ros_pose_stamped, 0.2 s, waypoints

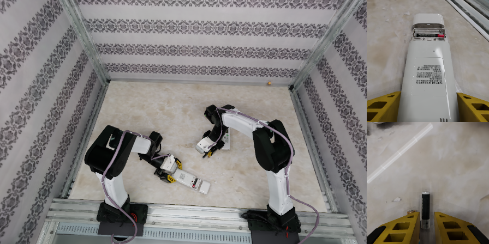R 281 -42 32, -35 31 -89, 65 76 1, 14. L 172 95 12, -33 -78 -53, -92 38 0, 53. Camera -88 45 872, 53 3 -85, 5 -100 -1
right_pose: {position: {x: 0.2809, y: -0.0419, z: 0.0317}, orientation: {x: -0.337, y: -0.911, z: -0.086, w: 0.223}}
right_gripper: {position: 0.0142}
left_pose: {position: {x: 0.1719, y: 0.0946, z: 0.0121}, orientation: {x: 0.486, y: -0.727, z: 0.268, w: 0.405}}
left_gripper: {position: 0.0530}

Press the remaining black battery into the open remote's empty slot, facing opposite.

right_pose: {position: {x: 0.2872, y: -0.0478, z: 0.0137}, orientation: {x: -0.342, y: -0.908, z: -0.077, w: 0.230}}
right_gripper: {position: 0.0153}
left_pose: {position: {x: 0.1753, y: 0.0974, z: 0.0084}, orientation: {x: 0.492, y: -0.732, z: 0.258, w: 0.394}}
left_gripper: {position: 0.0382}
